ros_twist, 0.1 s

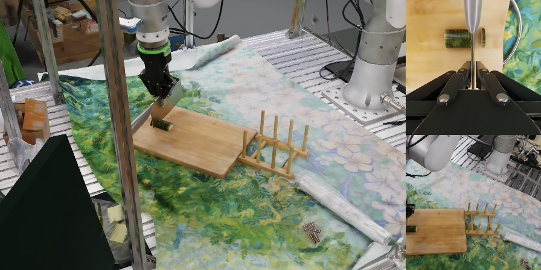R 672 -167 90, -8 -4 -100, 55 -84 -1, 5. Camera 1102 989 845, -36 -73 -58, -90 44 0

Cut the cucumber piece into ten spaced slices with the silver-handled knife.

twist: {linear: {x: 0.011, y: -0.022, z: 0.002}, angular: {x: 0.00, y: 0.00, z: 0.00}}
gripper: {position: 0.000}
